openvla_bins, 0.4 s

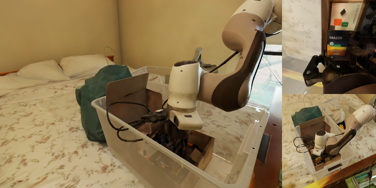R 114 244 473, -6 98 21, 65 -12 75, 83. Camera 441, -1 -91 -42

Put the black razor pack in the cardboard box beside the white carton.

128 126 127 128 127 129 238
